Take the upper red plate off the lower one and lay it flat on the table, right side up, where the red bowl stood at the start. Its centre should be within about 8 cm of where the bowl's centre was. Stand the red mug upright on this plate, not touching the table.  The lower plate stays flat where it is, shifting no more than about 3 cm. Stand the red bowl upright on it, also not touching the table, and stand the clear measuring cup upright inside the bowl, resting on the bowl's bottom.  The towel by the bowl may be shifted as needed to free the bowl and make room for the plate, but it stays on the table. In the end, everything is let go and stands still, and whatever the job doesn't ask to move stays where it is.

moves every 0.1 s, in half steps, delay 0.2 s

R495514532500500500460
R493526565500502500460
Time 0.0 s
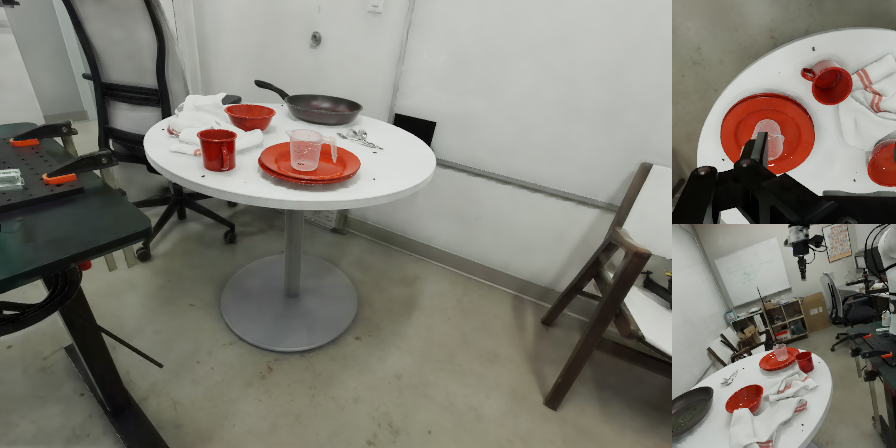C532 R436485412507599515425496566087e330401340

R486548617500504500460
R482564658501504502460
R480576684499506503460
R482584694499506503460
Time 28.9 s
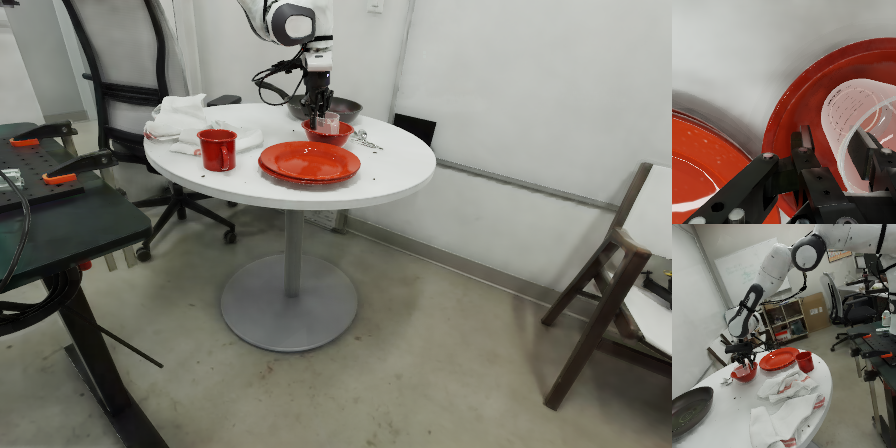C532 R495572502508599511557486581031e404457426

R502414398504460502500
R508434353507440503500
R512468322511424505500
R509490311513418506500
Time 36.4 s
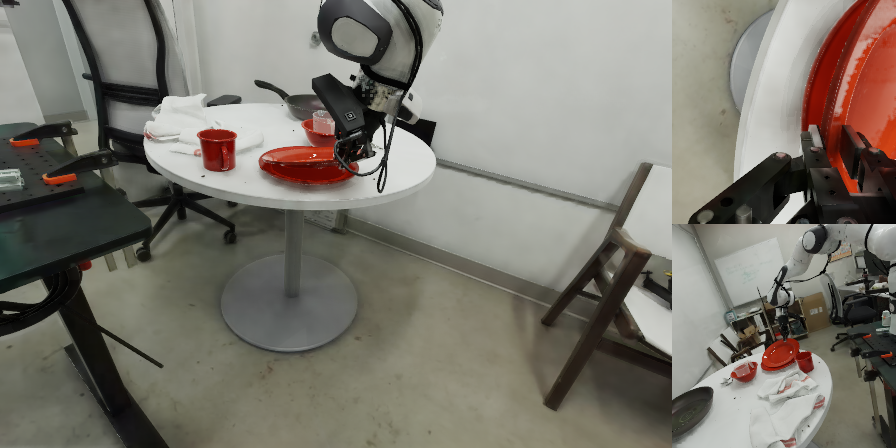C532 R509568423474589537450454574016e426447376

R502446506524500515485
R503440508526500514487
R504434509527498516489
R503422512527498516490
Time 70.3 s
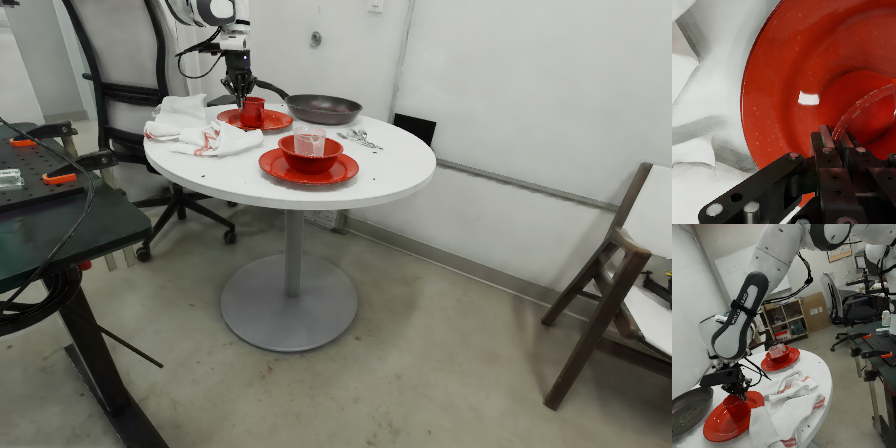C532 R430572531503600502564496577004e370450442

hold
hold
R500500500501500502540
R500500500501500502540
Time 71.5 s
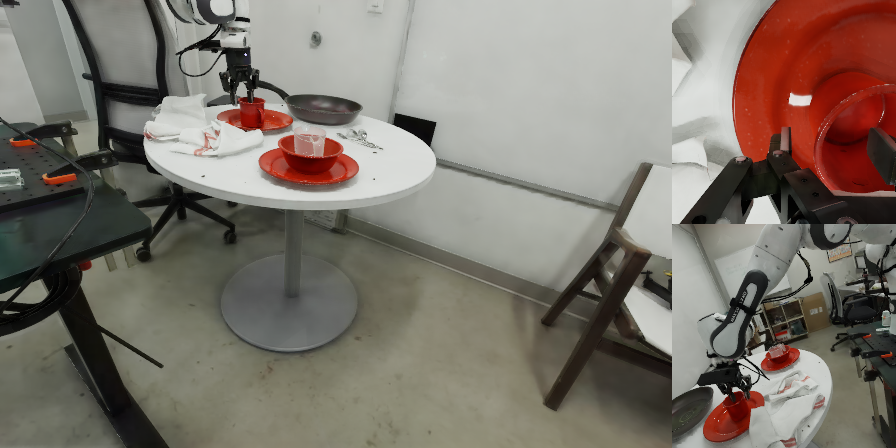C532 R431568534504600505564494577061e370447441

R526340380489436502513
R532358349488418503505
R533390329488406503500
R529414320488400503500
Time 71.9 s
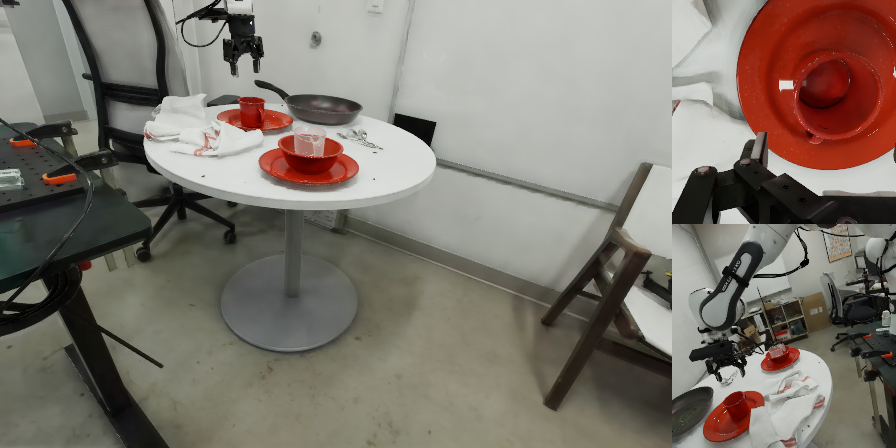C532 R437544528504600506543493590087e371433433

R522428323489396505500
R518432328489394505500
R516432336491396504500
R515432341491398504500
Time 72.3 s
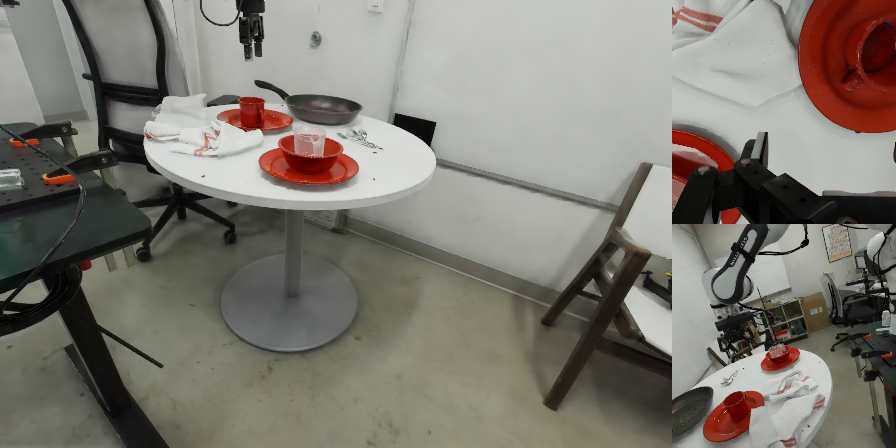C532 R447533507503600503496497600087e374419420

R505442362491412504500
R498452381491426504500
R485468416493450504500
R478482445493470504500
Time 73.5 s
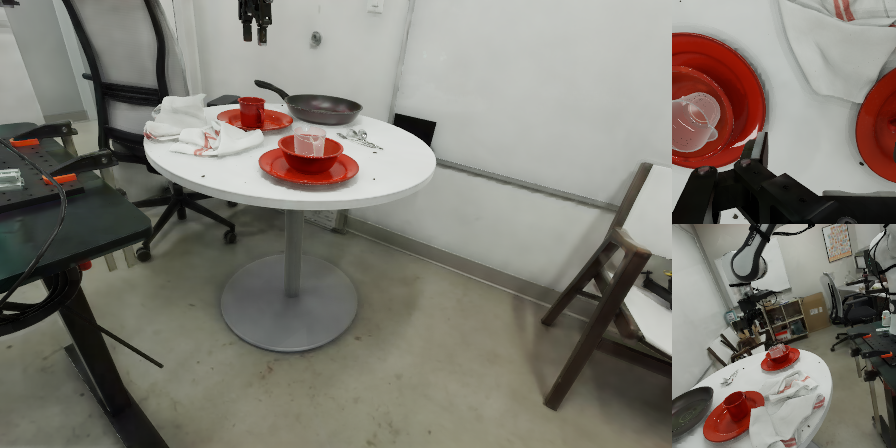C532 R451523483501600500443500582087e375407404

hold
R501504502
R502504503
R505502504
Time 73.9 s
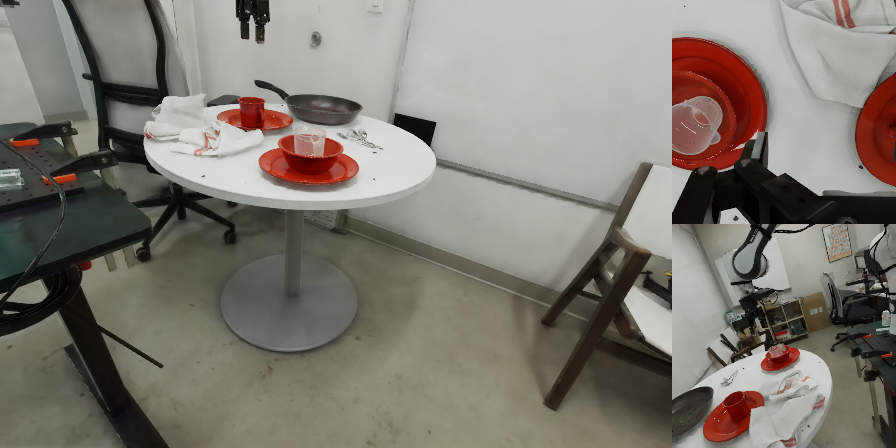C532 R450522482500600500442500582087e375406403

R505502504
R505502504
R503502505
R503502505
R503502505
R505502504
R505502504
R473514510499502498460
R443526519499504498460
R393546527499508498460
R357560534499510498460
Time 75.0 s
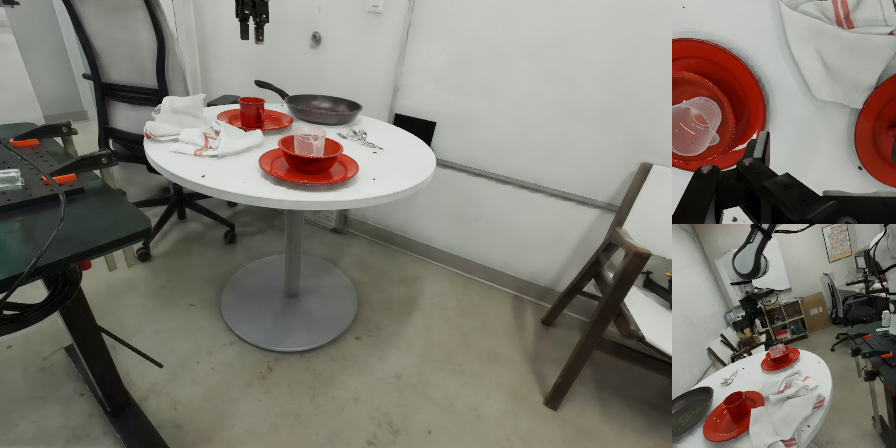C532 R448523483499600499442500582075e374406403

R330568536501512497460
R317570535502512496460
R316568530502514496460
R317564525502514496461
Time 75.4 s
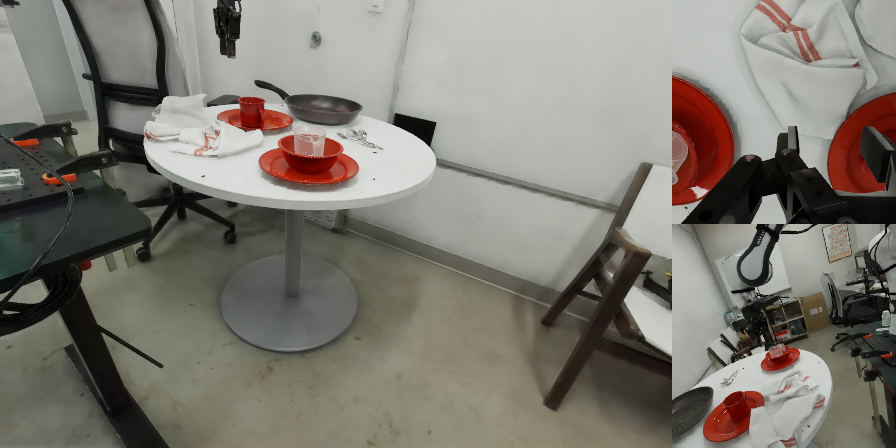C532 R426533490499600498445501583039e370406406

R322566524502514496470
R327572526504514495479
R333584527504516495488
R338596528502516496500
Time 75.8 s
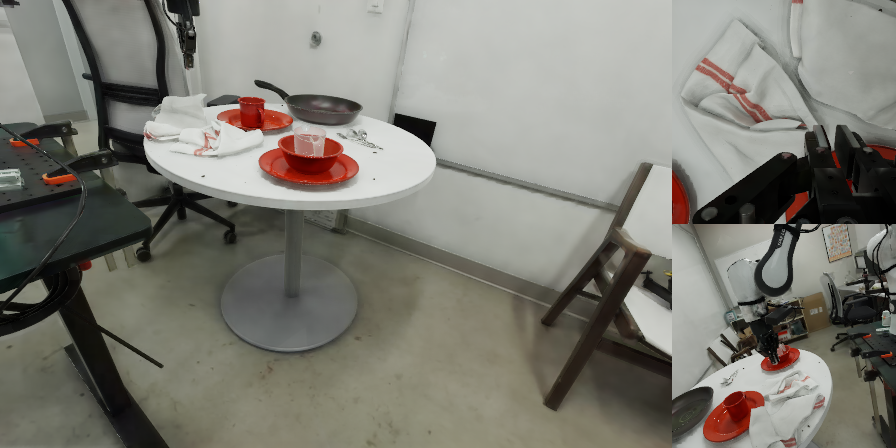C532 R398543496499600498448501586003e363407410

R361614525502514496500
R383628522502512496500
R431622515502510496500
R469612508502508496500
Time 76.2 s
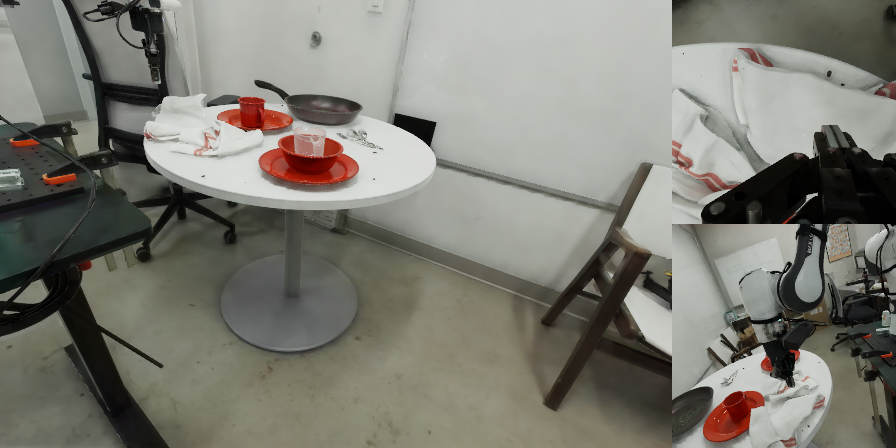C532 R374557500499600498452501588000e358412417

R497574509502508496500
R508540512503508498500
R506514513503506498500
R505500511503506498500
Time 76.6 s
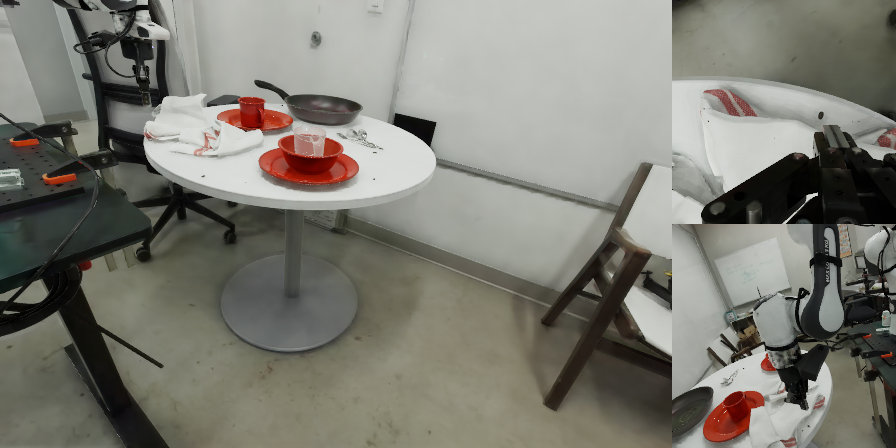C532 R369571500500600497453502588000e357418425

R504498507503506498500
R504498502503506498500
hold
hold
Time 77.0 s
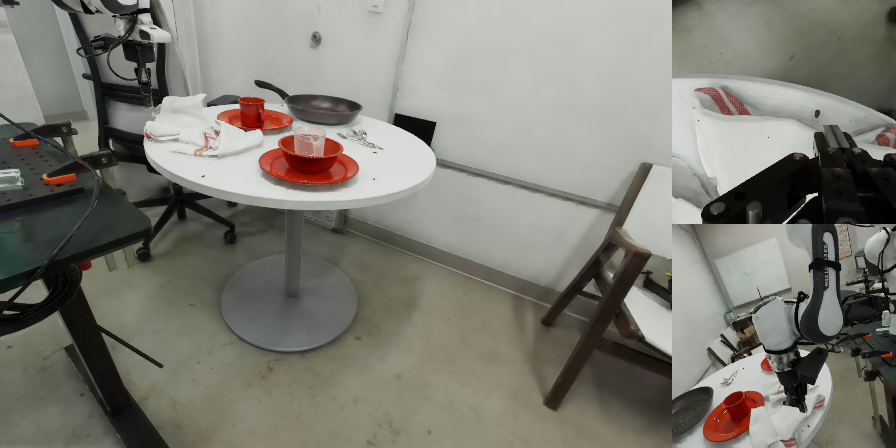C532 R369571501500600498454501589000e357420427

R502502496
R499502496
R497502495
R497500495
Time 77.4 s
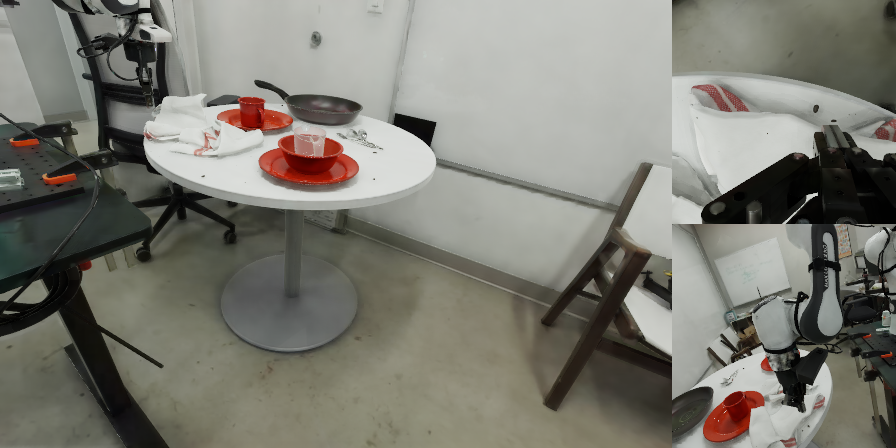C532 R370571502501600499456501590000e356420427

R498500497
hold
hold
hold
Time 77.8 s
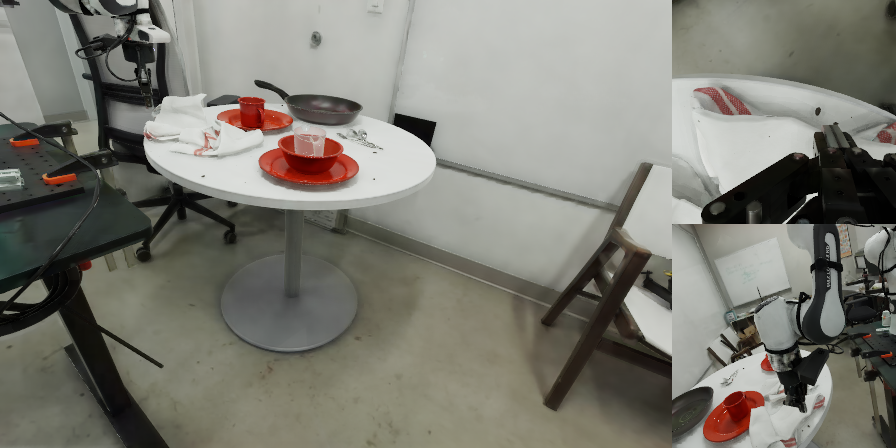C532 R370572501501600499456501590000e356420427

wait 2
R483518492
R468536485
R467562483
R470582487
R481578493
R488568501
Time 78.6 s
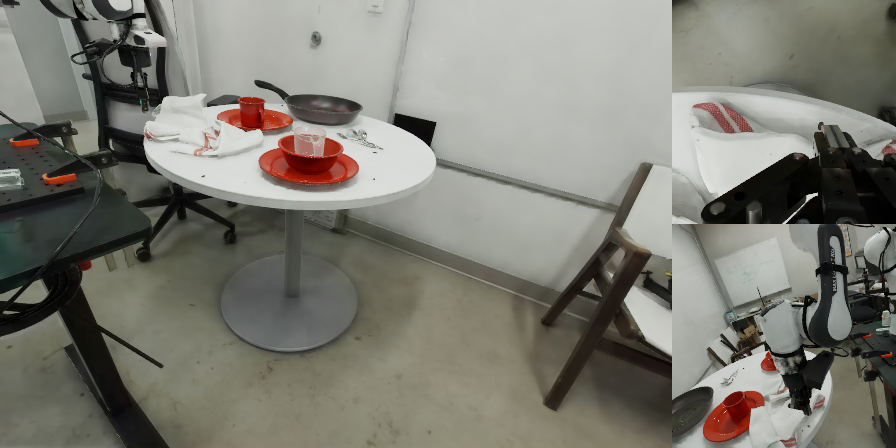C532 R367577498501600499455501589000e355422429

R494550509
R494538516
R492524517
R491516516
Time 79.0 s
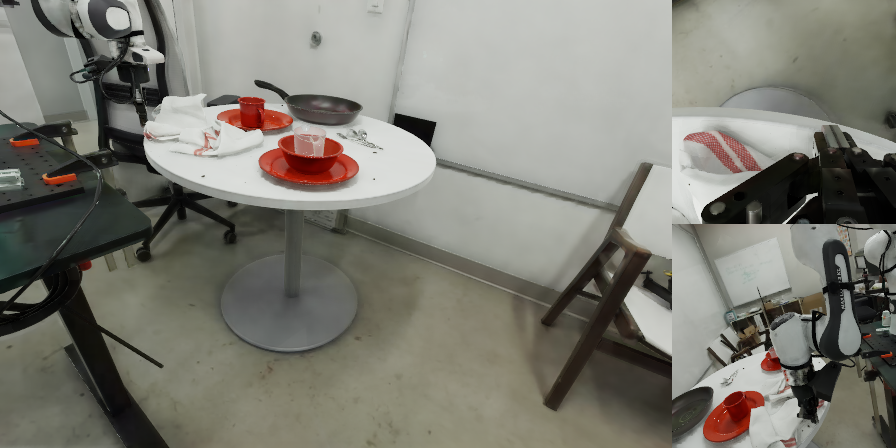C532 R366585497502600499455502589000e354427433

R498510518
R506508520
R512508521
R519510521
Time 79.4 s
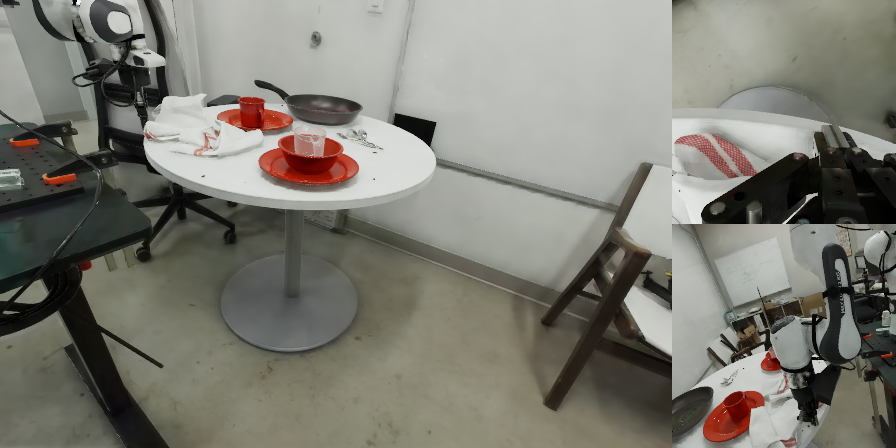C532 R366586498502600499455501589000e354428434

R523510521
R523510521
R517510515496498505500
R509510511496496505500
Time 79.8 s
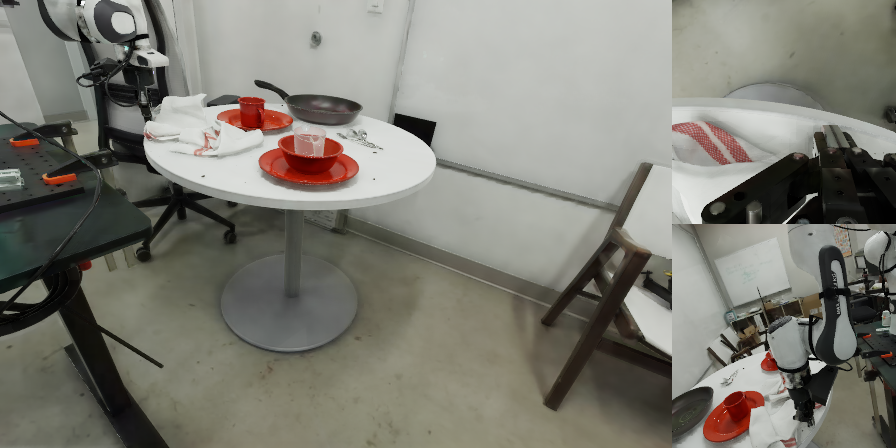C532 R369586500502600501457501590000e355429434

R489492502496496505500
R471472493496496505500
R468434492496496505500
R469394489496496505500
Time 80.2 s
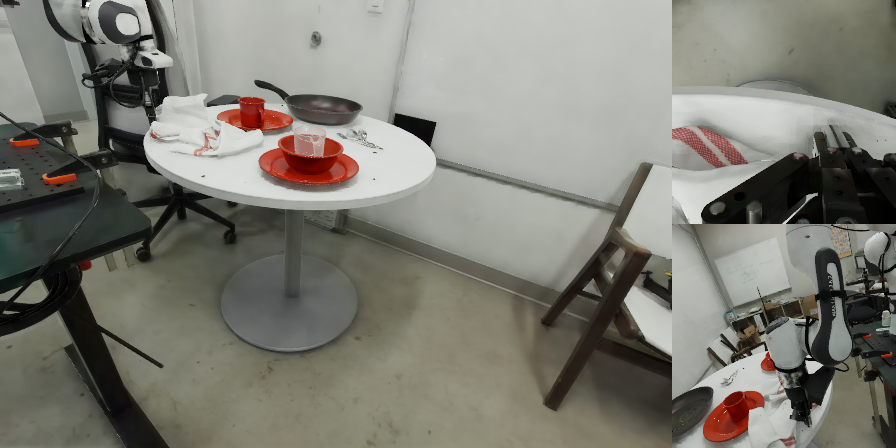C532 R370586500502600501457500590000e356429434

R476364485495498503500
R482346481495498503500
R489358476494500502500
R492378474494500502500
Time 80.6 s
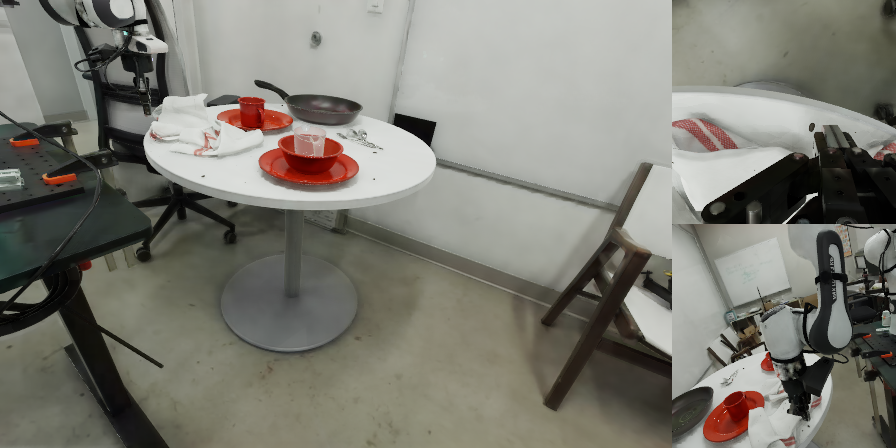C532 R367573502501600502456499590000e355421427

R496420472494500502500
R498456472494500499500
R501482476494498499500
R501494480493498497500
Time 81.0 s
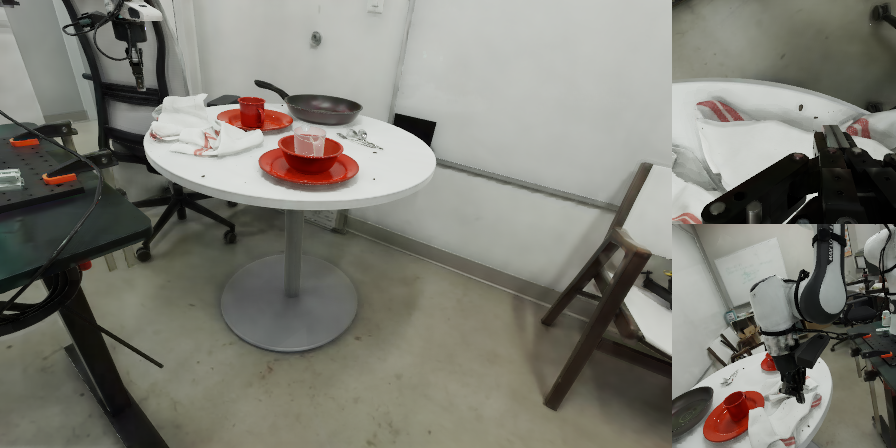C532 R366559502499600502456498590000e354412419

R502494484494498499500
R501492487
R503492491
R504492492
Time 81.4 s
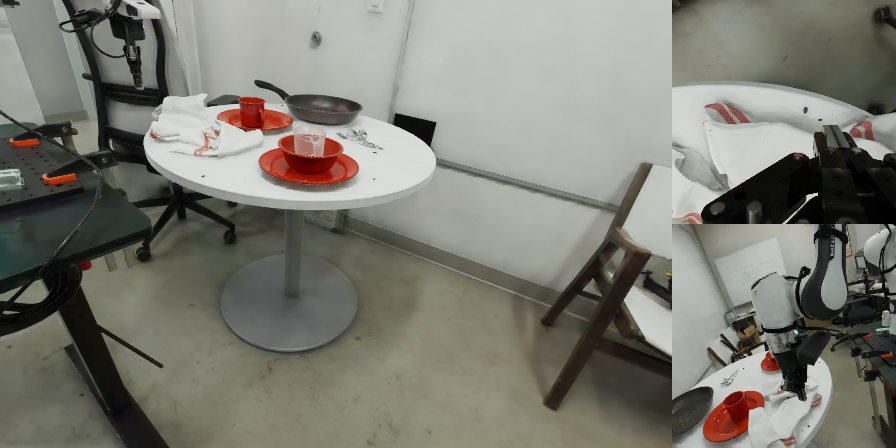C532 R365558500499600501456499590000e354411417

R504492495
R502496496
hold
hold
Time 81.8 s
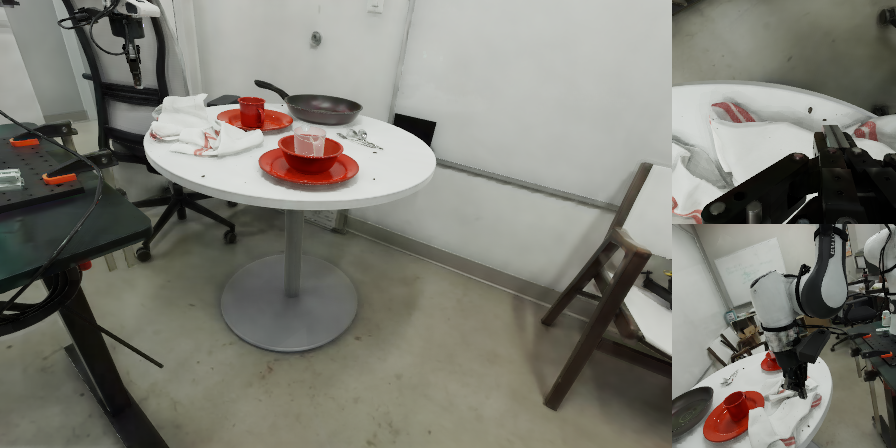C532 R366557499500600499455501589000e354411417

hold
hold
hold
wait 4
R498500504
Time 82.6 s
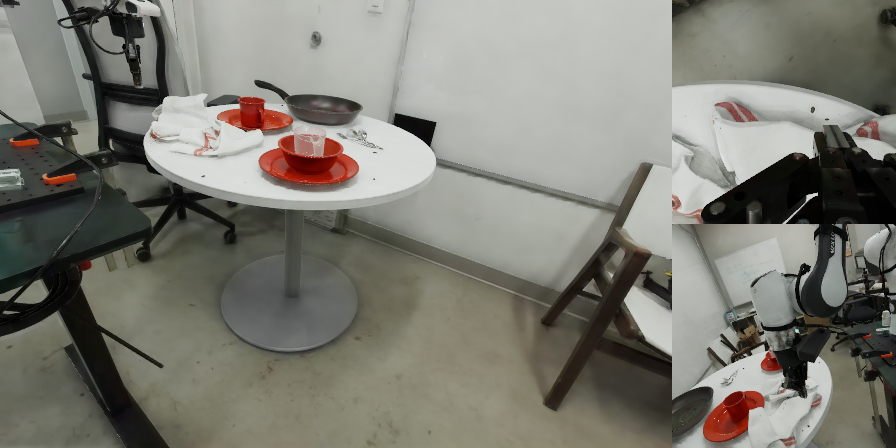C532 R366557499500600499456501590000e354411418

R498530504
R498560504
R498596504
R500624507
R499638510
R501640516
R502618521
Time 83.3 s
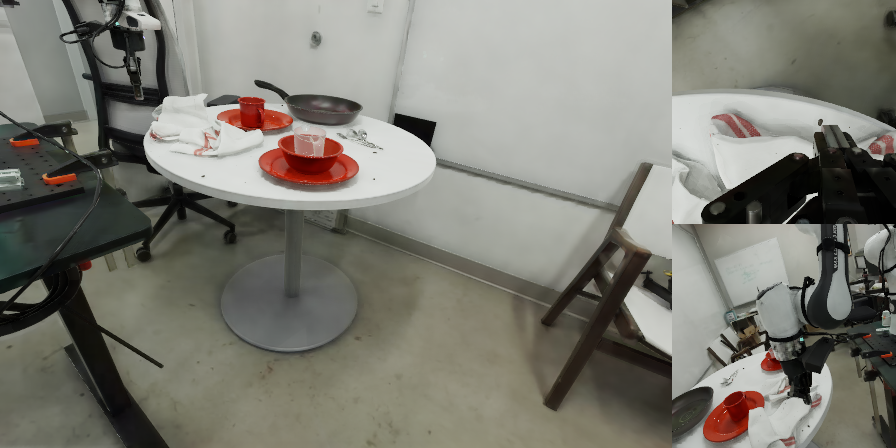C532 R366569496500600498455502589000e355416423

R502596525
R502568525
R502548525
R501536523
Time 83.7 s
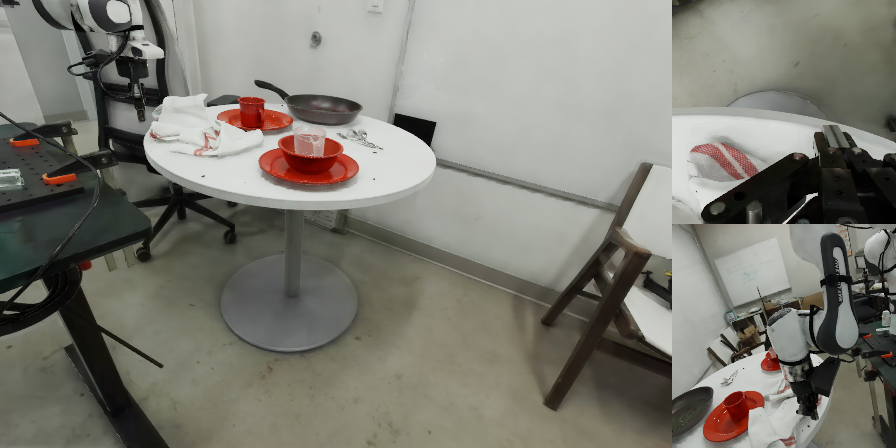C532 R366583496500600497455503589000e356425431

R502532521
R500528519
R501524516
R501520516
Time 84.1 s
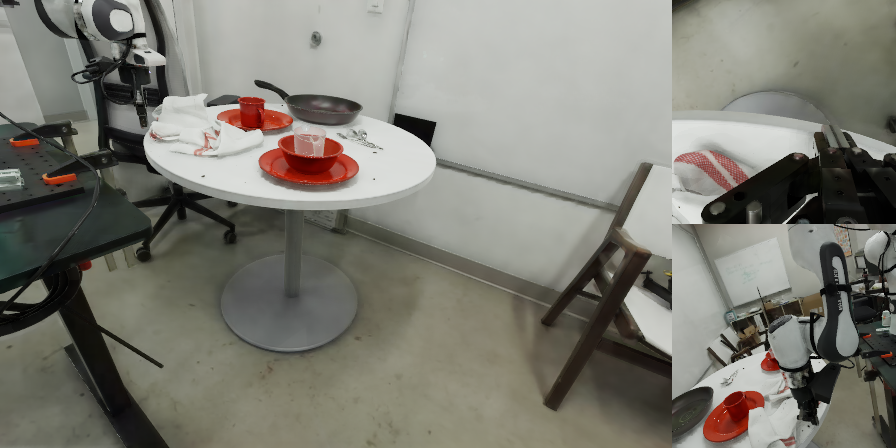C532 R366586497500600497455502589000e356428433

R501518516
R501516516
R500516514
R501516512
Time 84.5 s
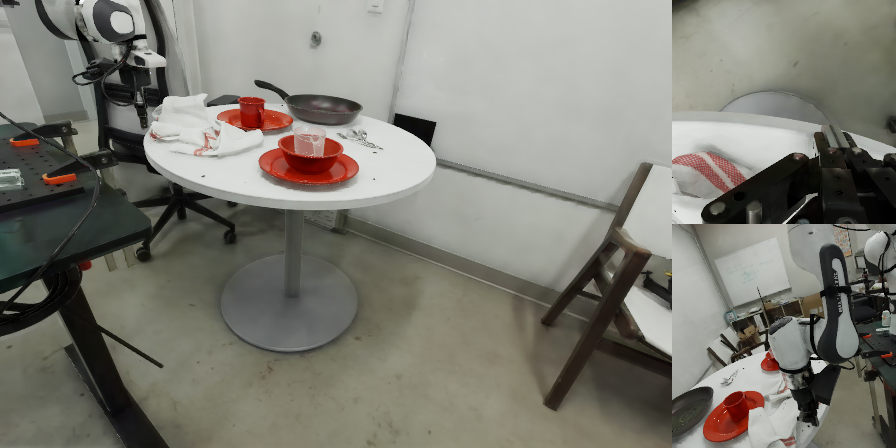C532 R366586497500600498455502589000e356428434

R500512507
R501508504
R500500500500500500500
hold
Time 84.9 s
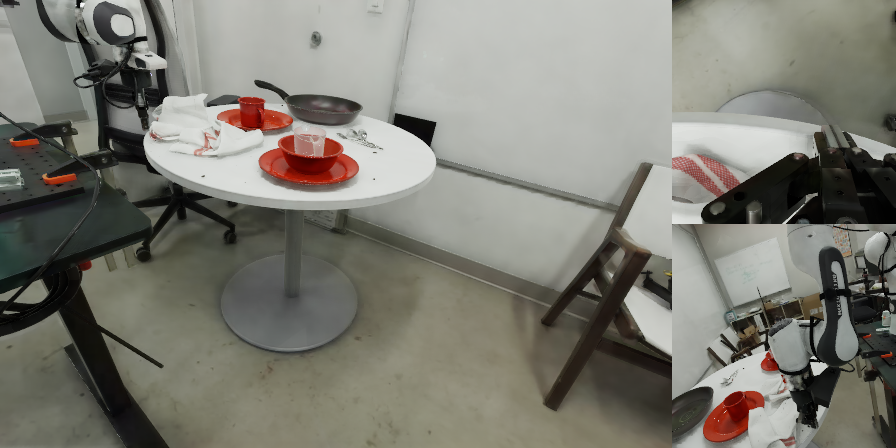C532 R366587498500600499456501590000e356429434

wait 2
R501502502
R502502503
R506502506
R510502508
R514502507
R517502508
R519502507
R519502507
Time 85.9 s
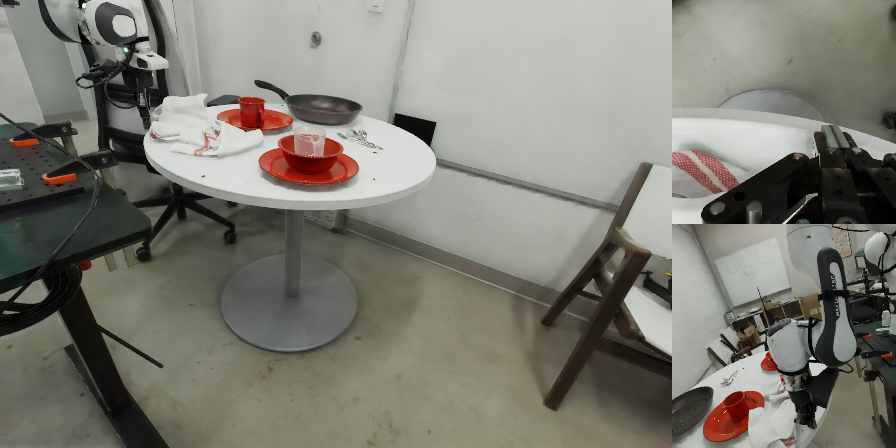C532 R367587500500600500457500590000e357430435

R519502504
R519502504
R513502501
R509502499
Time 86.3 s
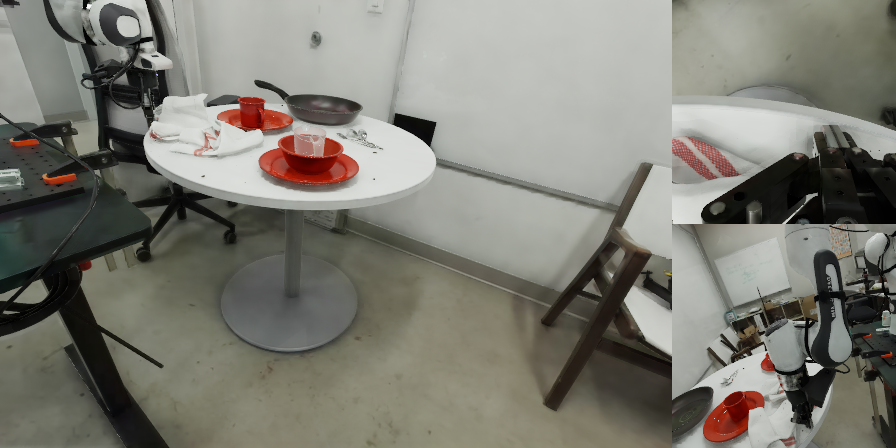C532 R369587501500600501457499590000e358430435

R505502497
R504502495
R503502493
R503502493
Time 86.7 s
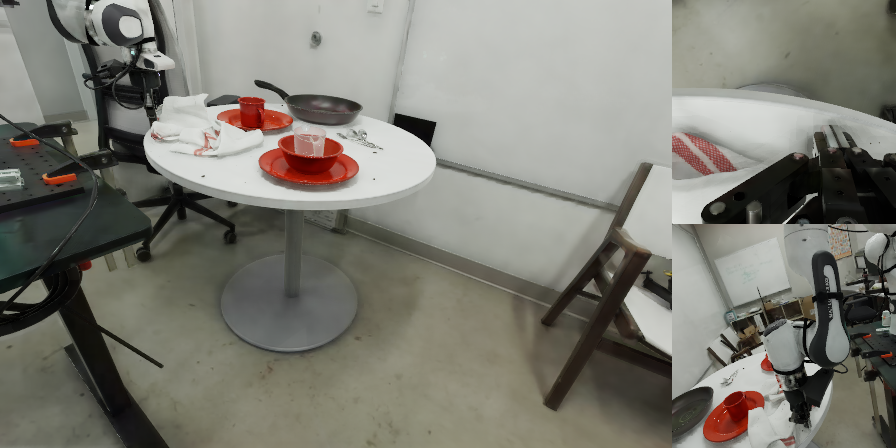C532 R370587502500600501457499590000e358431435

R503502493
R504502495
R502502496
R502502496
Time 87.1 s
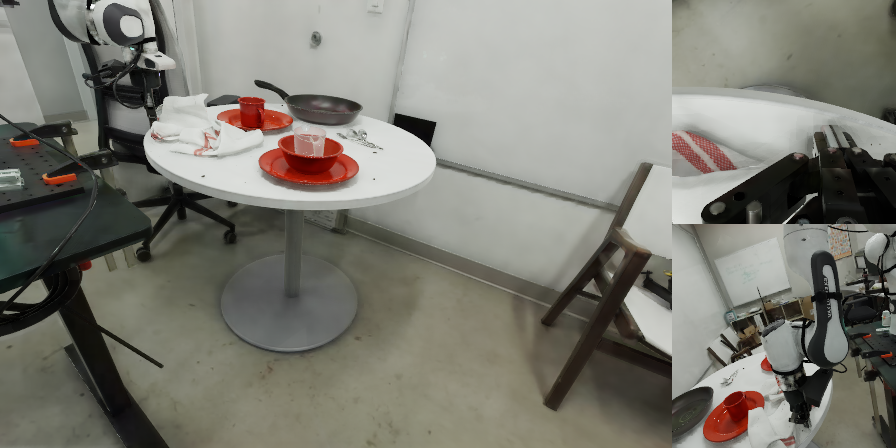C532 R370587502500600499456500590000e358431435

R502502496
R502502496
R502502496
R502502496
R502502496
R502502496
R502502496
R502502496
R489484491500500500540
R475466483500498500540
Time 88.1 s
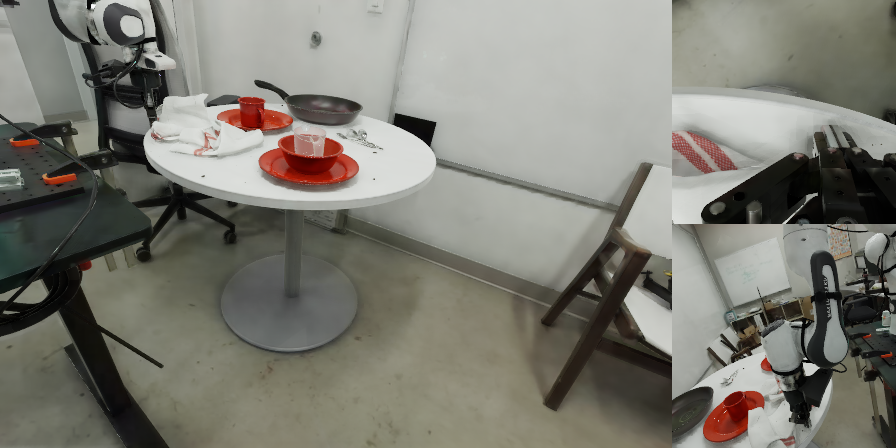C532 R370587501500600499456501590000e358430435

R471424481500498500540
R467382483502498499540
R472340490502500499540
R476312492503500498540
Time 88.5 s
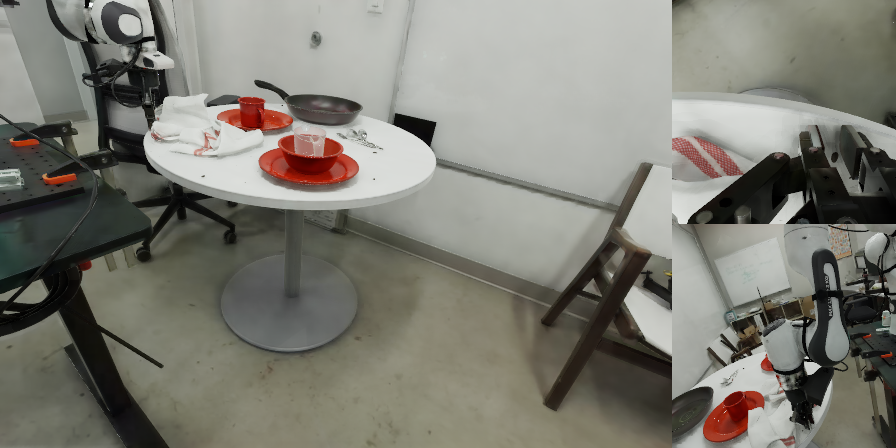C532 R369585500499600498455502589028e357427432

R481306489503502498540
R482310483503504498540
R482340481502504499534
R482366481502504499525
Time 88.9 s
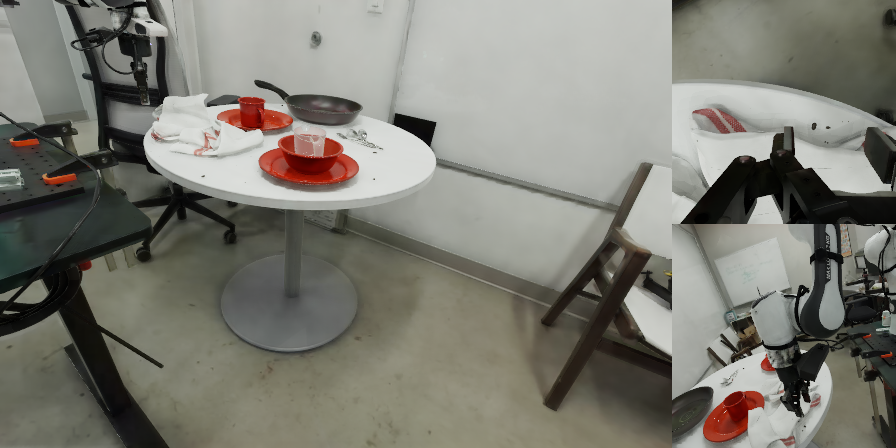C532 R367562501499600498454501589062e355415422

R483410482503504498516
R487444484503504498508
R487468487
R489478491
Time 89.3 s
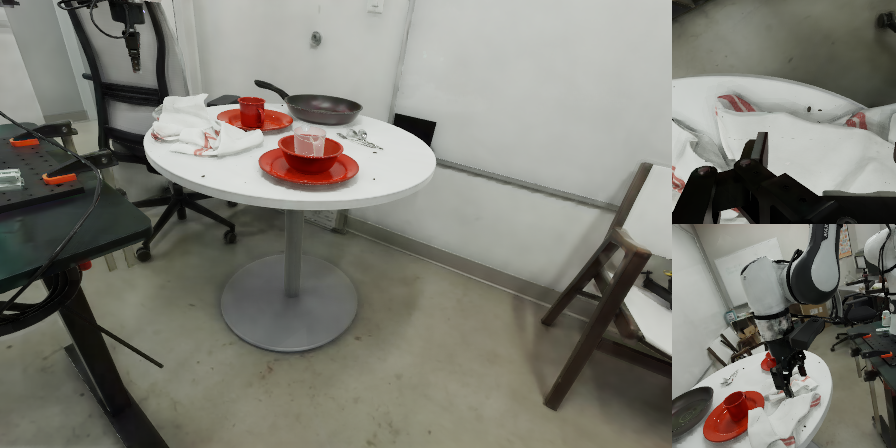C532 R366548500499600498454501589087e355407412

R489478495
R489478498
R489478498
R493482497
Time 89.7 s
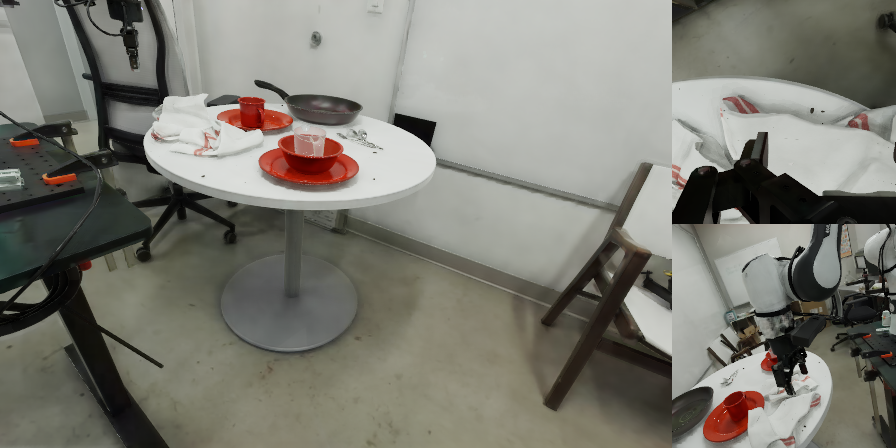C532 R366548499499600498455501589087e354406410

R498488497
R501496497
hold
R501504502
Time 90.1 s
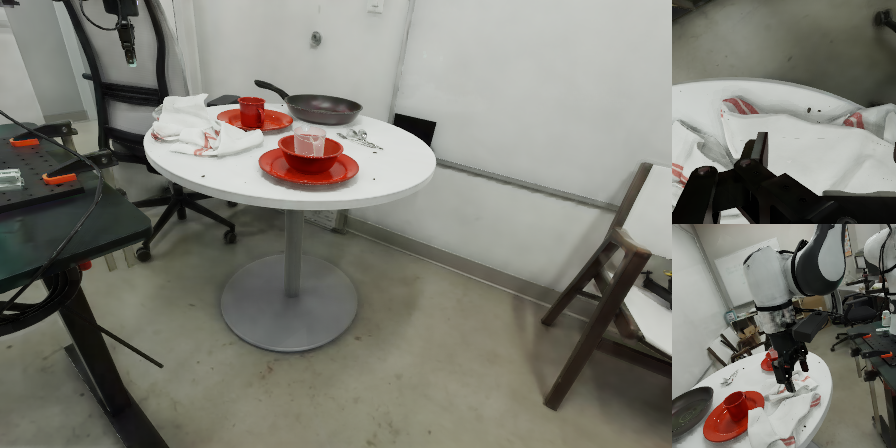C532 R365545498500600499456501590087e354405408

R501504504
R501504504
R501504504
R501504504
R501504504
R501504504
R501504504
R501504504
R501504504
R501504504
R502502506
R502502506
R502500506
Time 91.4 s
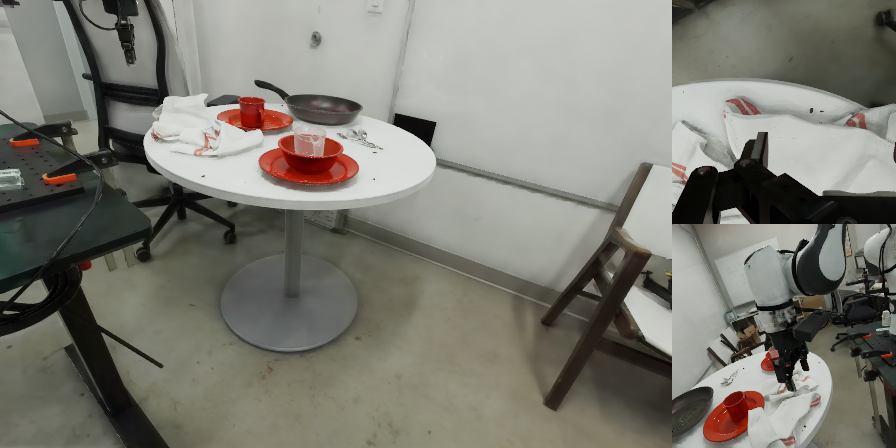C532 R365545498500600499456501590087e354405408

R501500504
hold
hold
hold
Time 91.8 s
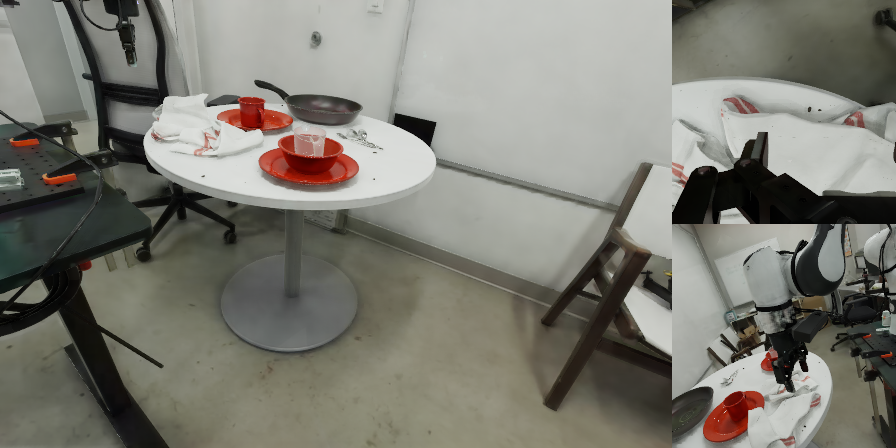C532 R365545499500600499456501590087e354405409

done
